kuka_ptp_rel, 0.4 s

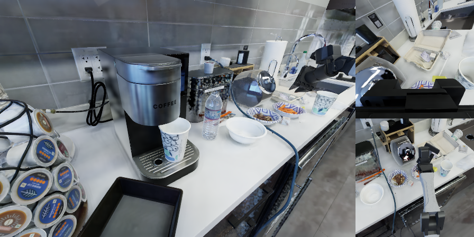R joints -26 139 142 -34 12 29, 577 -296 128, 66 -55 -51, -74 -59 -32, 27. Camera 279 623 380, 72 -49 -49, -56 -83 2

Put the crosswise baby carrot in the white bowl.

PTP_REL {A1 0.12, A2 3.94, A3 0.89, A4 3.17, A5 1.72, A6 0.06}
GRIP(27.0)
